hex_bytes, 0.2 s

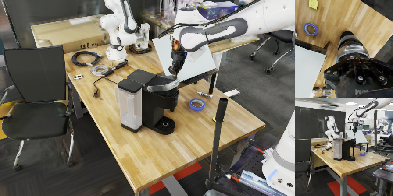R 139 643 1016, -8 100 4, -56 -1 -83, 0. Camera 1017, 0 61 79, 100 0 0

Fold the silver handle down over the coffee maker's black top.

8817FF8C17FB82C800FFD
